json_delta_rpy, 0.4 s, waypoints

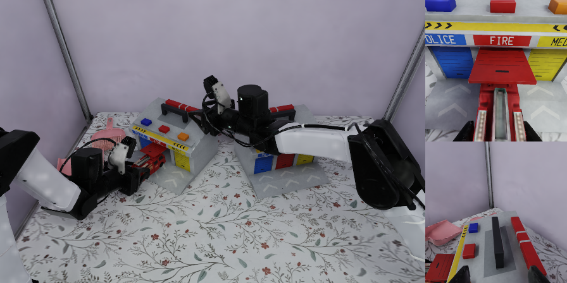R 505 95 206, 58 80 -12, 81 -59 -1, 51. L 409 267 67, 80 -46 -39, -49 -87 1, 41. Camera -173 39 657, 77 2 -64, 2 -100 -1

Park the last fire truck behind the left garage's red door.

{"right": {"position": {"x": 4.3, "y": 6.6, "z": -8.5}, "rotation": {"roll": -1.4, "pitch": 1.4, "yaw": 1.4}, "grip": 0.52}, "left": {"position": {"x": 11.0, "y": -8.8, "z": 0.8}, "rotation": {"roll": -2.6, "pitch": -1.0, "yaw": -0.6}, "grip": 0.00}}
